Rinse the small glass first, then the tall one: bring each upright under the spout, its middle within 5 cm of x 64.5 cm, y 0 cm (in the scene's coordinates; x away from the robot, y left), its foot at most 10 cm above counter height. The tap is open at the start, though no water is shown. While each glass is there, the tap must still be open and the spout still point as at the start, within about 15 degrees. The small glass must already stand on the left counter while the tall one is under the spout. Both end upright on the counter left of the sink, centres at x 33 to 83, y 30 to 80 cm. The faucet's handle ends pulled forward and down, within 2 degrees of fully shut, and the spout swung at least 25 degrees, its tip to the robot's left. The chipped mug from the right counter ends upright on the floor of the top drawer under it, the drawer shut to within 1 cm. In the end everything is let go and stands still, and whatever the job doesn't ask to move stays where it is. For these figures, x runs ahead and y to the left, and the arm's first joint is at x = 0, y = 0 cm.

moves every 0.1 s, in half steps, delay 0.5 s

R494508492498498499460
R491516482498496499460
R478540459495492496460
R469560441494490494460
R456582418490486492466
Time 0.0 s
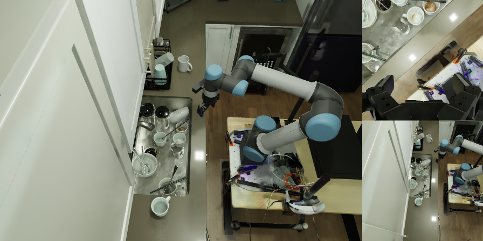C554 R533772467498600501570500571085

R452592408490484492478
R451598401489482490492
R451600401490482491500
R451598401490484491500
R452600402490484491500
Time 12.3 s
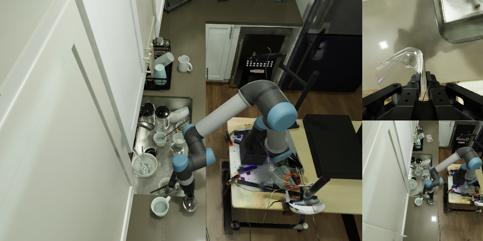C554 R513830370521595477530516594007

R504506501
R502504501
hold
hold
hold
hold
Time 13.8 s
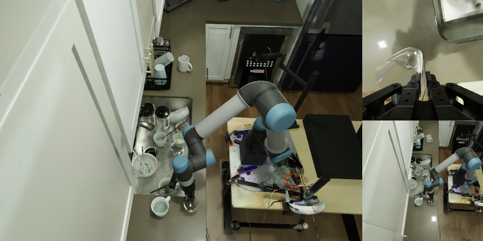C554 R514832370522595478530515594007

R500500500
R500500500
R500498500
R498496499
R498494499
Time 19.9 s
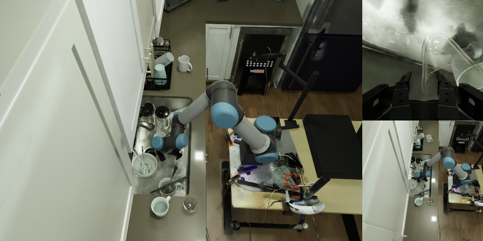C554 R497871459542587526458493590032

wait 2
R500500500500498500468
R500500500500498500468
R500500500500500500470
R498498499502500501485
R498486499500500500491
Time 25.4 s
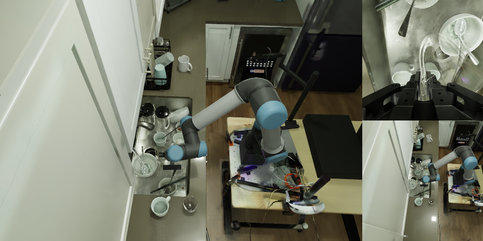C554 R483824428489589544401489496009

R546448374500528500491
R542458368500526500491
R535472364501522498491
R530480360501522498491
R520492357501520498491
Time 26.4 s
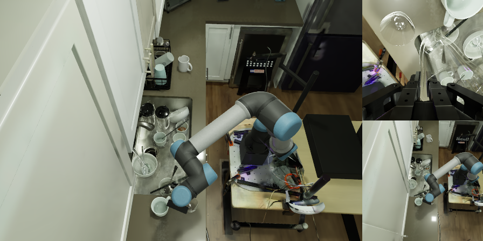C554 R504799369508589545408489537008

R503576446501506498491
R502596467
R502602488
R503598497
R503574503
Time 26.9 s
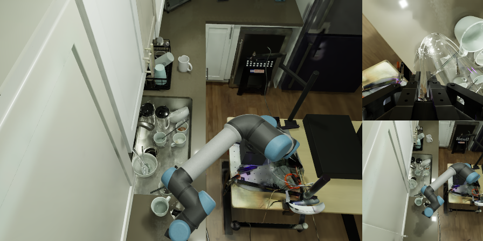C554 R505801339513589544413489548008

R503554503
R503530503
R505520504
R505514504
R505512504
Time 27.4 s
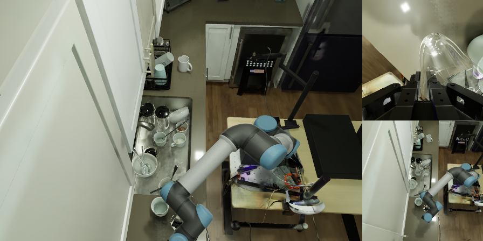C554 R505819332513589543414489549008

R503512503
R503512503
R503508503
R501504503
hold
hold
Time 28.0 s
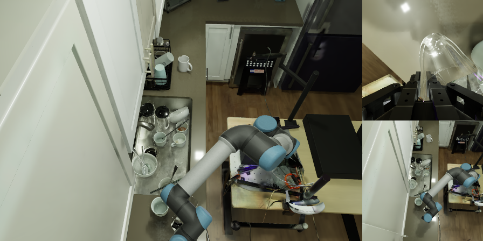C554 R505823332513589543414489549008

hold
hold
R500502500
R500504500
R500506500
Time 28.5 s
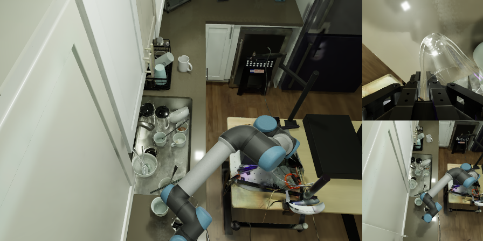C554 R506824333514589543414489549008

R500506500
R500508500
R499506502
R499506502
R501506503
R502508501
R502508501
R500508500
R499506502
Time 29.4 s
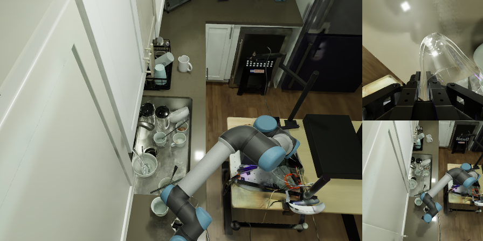C554 R506825333514589543414489549008

R501508503
R500500500
hold
hold
hold
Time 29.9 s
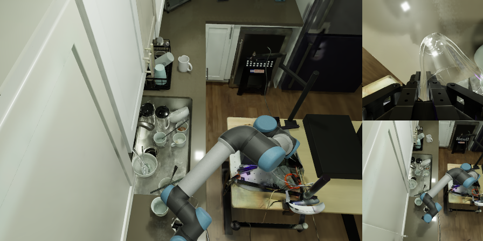C554 R506826333514589543414489549008

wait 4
R500502500500500500517
R500500500500500500517
R500500500500500500517
R500500500500500500508
R499486497
R497474495
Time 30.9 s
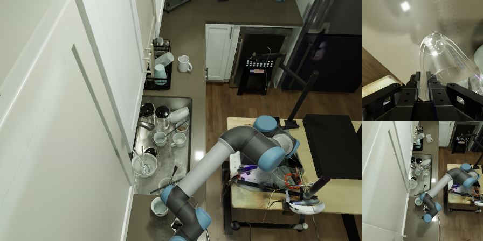C554 R506826333514589543414489549008

R494444492
R490420491499498504500
R484416511497494508500
R476426534498490512500
R464438577498484518500
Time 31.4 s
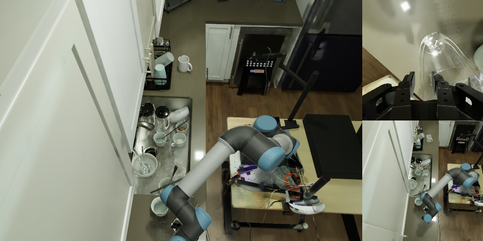C554 R506825333514589544414489549026

R455444605497480522500
R449444628496476526500
R448444630495476528500
R448444632496476530500
R448444632494478530500
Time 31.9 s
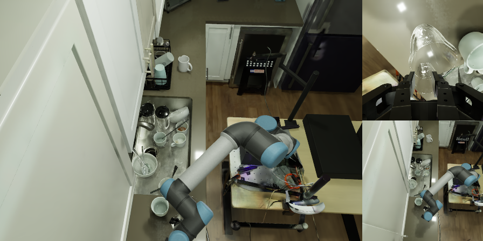C554 R502811336508589544412486546026

R447444634495478528500
R449446635493480527500
R447448634495480528500
R448448632493480527500
R442450630493480527500
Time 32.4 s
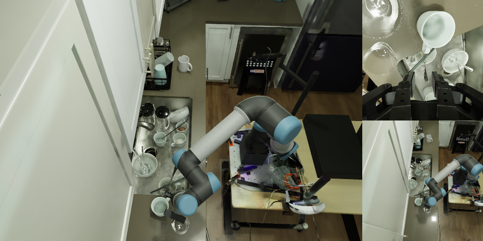C554 R491800365482590540410468530026

R440452630493482527500
R433456627493484527500
R429458626494484525500
R421464623494484523500
R417466622496484524500
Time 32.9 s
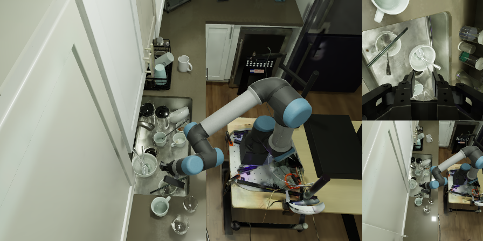C554 R479790395457585531415451517026

R412470618497486522500
R409474615495486522500
R404480611496488520500
R402478611495488522500
R398480610496490520500
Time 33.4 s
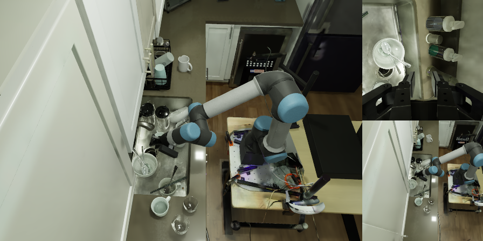C554 R462781424437575519425435509026

R396480609496490520500
R393494601497492514500
R391504593499494510500
R404514574
R418514557
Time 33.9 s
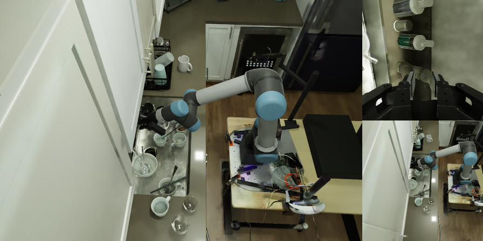C554 R441777450424564509436424504026

R446510535
R462506525
R484500511
R491496508
R497494501
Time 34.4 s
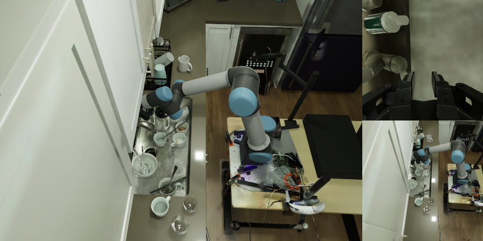C554 R418778470419558504442419503026

R497494501
R497494501
R500496500
hold
hold
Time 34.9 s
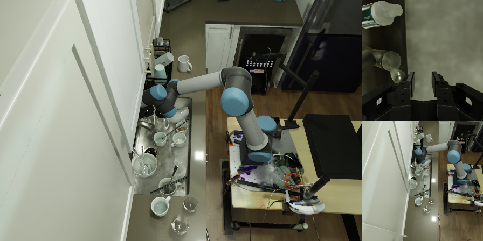C554 R412780474419558504442419503026

hold
R496502501500500500474
R489508501500500500474
R485512499500500500476
R485514499500500500491
R485514499
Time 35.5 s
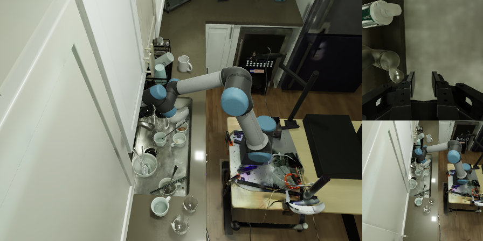C554 R411780475418558504442418503026

R485514499
R485516499
R485516499
R485516499
R486514497
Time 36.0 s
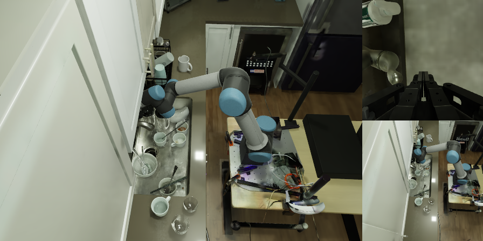C554 R409781475418558504442418503001

R486514497
R484516499
R492512499
R501508498
R511508499
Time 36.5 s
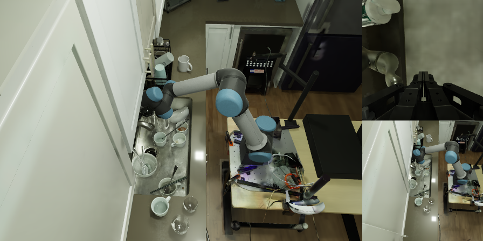C554 R406784475418558504442418503001

R515508499
R519508500
R519508500
R518510502
R518510502
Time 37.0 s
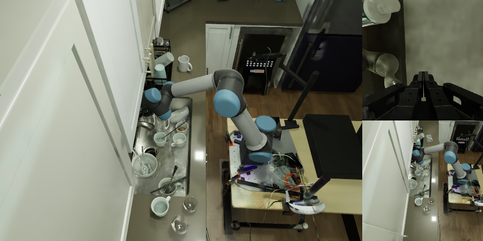C554 R405786475418558504442418503001

R516510501
R516510501
R515510501
R515510501
R511510499
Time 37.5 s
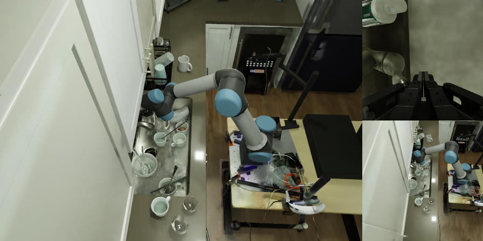C554 R408788475418557504443418503001

R511510499
R508508501
R510508501
R508508501
R508510501
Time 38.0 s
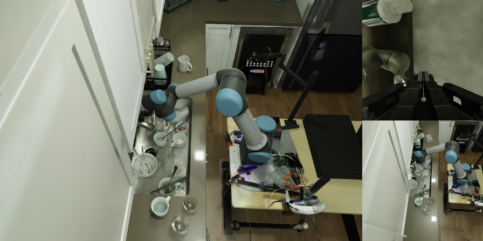C554 R411789475418557504443418503001

R508508501
R508510501
R510512501
R510514501
R510516501
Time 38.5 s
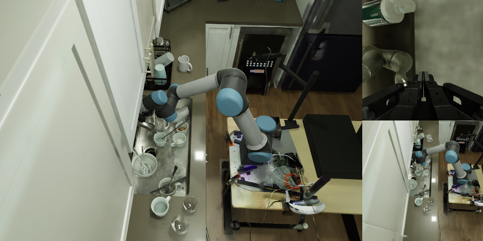C554 R412790475418557504443418503001

R510518501
R500500500500500500499
hold
hold
R504510499
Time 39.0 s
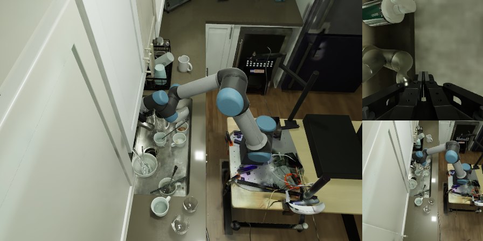C554 R413790475418556504444417503001

R504508499
R502506501
hold
hold
hold
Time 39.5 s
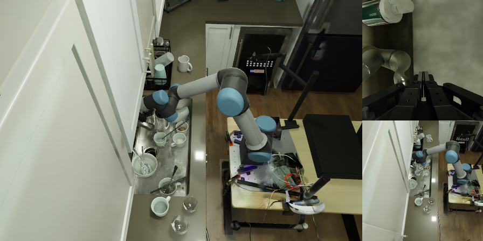C554 R413789475417556504444417502001

hold
R504490506
R509480511
R520466521499500497499
R529460527
R550478533
R566502537500500500499
R590526547
R603532553
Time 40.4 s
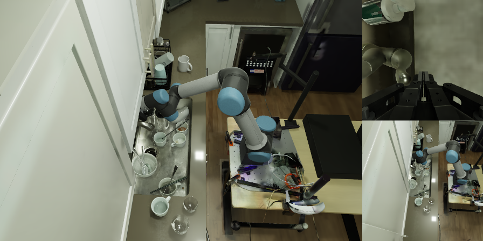C554 R414788477418557504443418503001

R596550547
R583562536
R559580518
R547590505
R525580481
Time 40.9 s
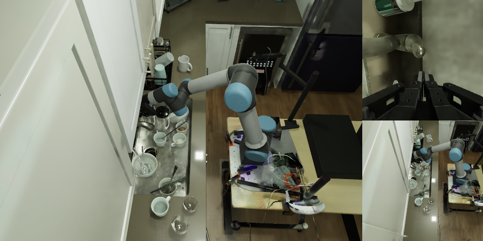C554 R429789485419558504442419503001

R518562466
R506534443
R504520432
R497506425
R497502427
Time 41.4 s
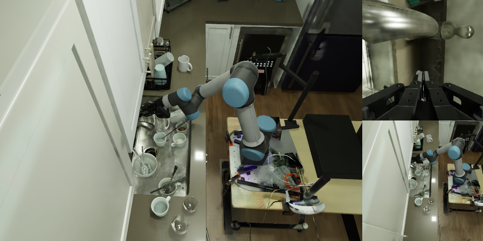C554 R445805491419558504442418503001

R495500427
R497500427
R495500427
R495500427
R495500427
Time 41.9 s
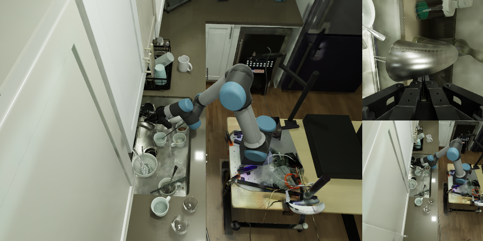C554 R446812478418558504442418503001

R494498429
R493496445
R494496460
R496496482
R495496490
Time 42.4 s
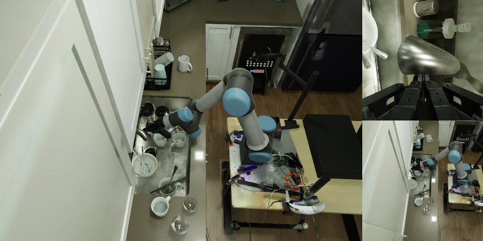C554 R445812462419558504442419503001

R494496498
R494496498
R496496499
R496496499
R496498499
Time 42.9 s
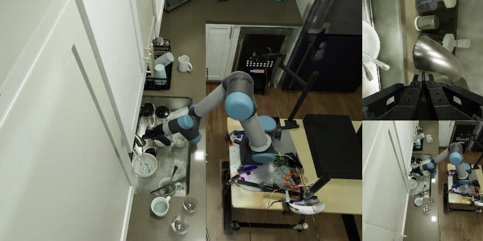C554 R445812452419558504442419503001

R498498499
hold
hold
hold
R507494511500500500525
R516488522500500500525
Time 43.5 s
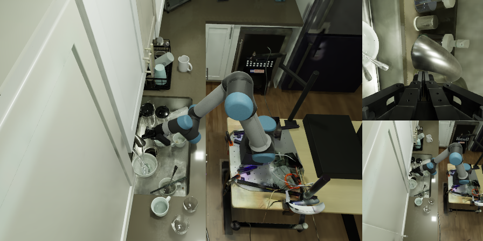C554 R445812452419558504442418503001

R535476554500500500523
R551466576500500500511
R573464604503504499500
R584468614505506497500
R594482622508510496500
R597492621510510495500
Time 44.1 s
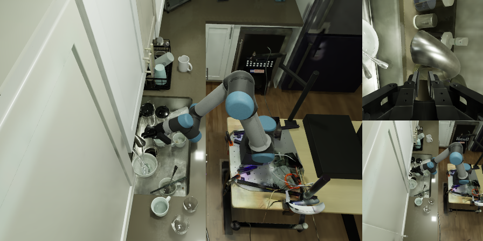C554 R446811455418558504442418503020

R599498619511512493500
R599498619513512494500
R598498619510512495500
R598500619510512495500
R599500619511514493500
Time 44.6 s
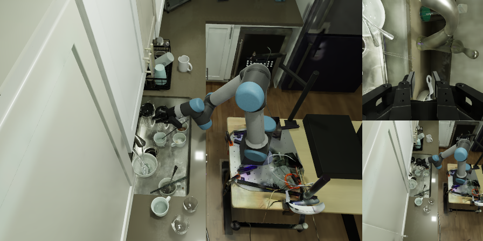C554 R463804479419559509441419503026

R600500617511514493500
R600504617511514493500
R598508617511512493500
R600518617511512493500
R599524615510514495500
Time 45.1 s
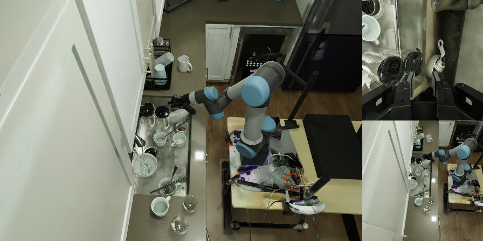C554 R485804506424561522438421501026

R599534613510514495500
R596540610510514495500
R597550608508512494500
R596556605508512496500
R594566603508512496500
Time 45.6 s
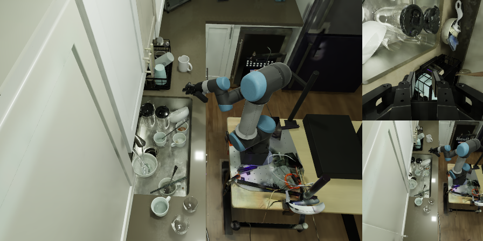C554 R507805534430562535434425501026

R591570602509514497500
R589574601509514497500
R589574601509512497500
R584576602508510496500
R579576604508510496500
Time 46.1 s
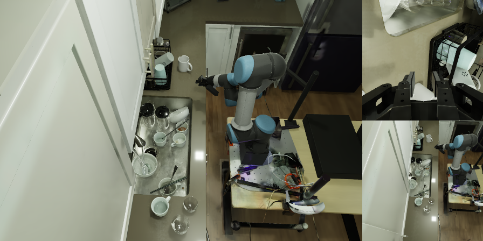C554 R529815560436560547432427502026

R567578604505510497500
R556578603505508497500
R541580600503506499500
R532582599503504499500
R518582597
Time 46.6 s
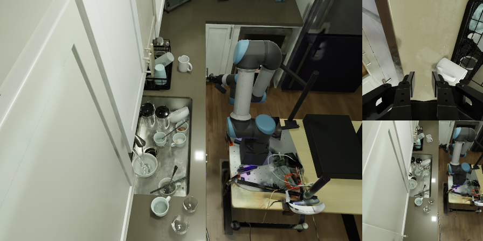C554 R549831583442558558430428503026

R511582594503502499500
R503580592
R501582591
R498572582
R499568573
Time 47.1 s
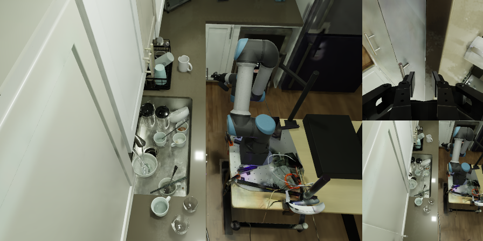C554 R560849607446557562430429504026

R499548548
R499534534
R500514513
R500508506
R501504498
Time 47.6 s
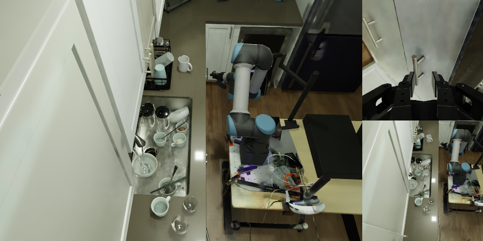C554 R560867628447556563429429504026

R501504498
R501504498
hold
hold
hold
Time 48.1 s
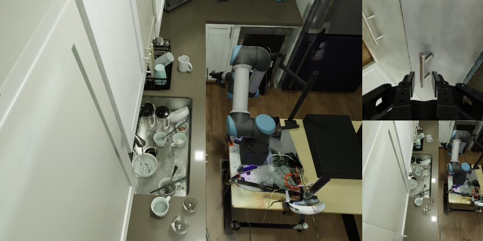C554 R560872633447556563429429504026

hold
R494508504
R490516511
R479530527
R471540537
R468538538
R472532535
R479520527
R500500500
R500500500
R511486485
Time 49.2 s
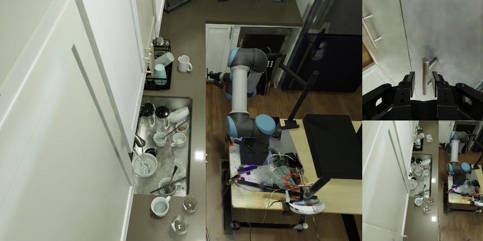C554 R556878638447557563429429504026

R509482486
R501494503
R501496503
R501496503
R504490501
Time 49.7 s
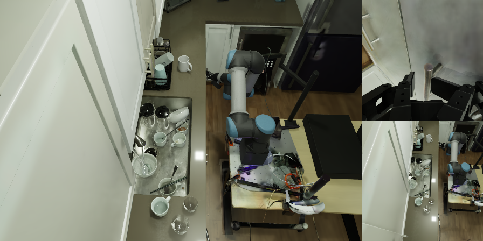C554 R554881640447557563429429504026

R506482500
R509478497
R509478497
R507484498
R504490499
R503496499
hold
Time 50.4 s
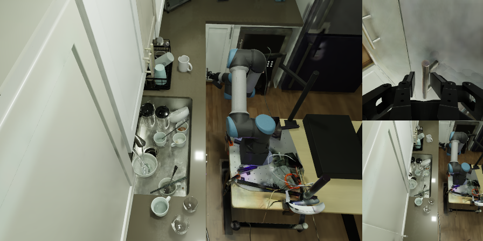C554 R555878639447557563429429504026

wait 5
R499500502
R499502504
R498502506
R498502506
R498504506
R497506508
R498506506
R496506505
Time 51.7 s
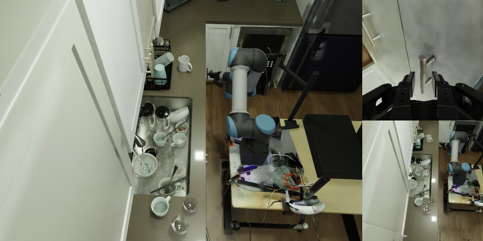C554 R556876638447557563429429504026

R497508503
R496508505
R496510505
R496508505
R496510505
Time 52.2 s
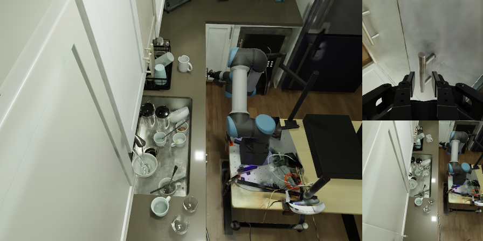C554 R556876640447556563429429504026

R496508505
R497508503
R497508503
R495510503
R494510504
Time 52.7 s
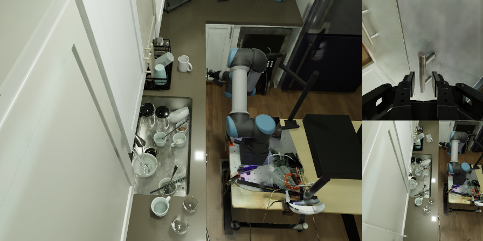C554 R556876641447556563429429504026

R495510503
R496510505
R495510503
R494510504
R495510503
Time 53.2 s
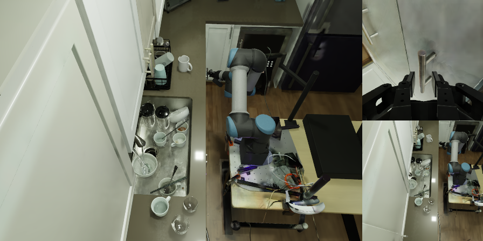C554 R556877641447556563429429504026

R494510504
R495510503
R494510504
R495512503
R494512504
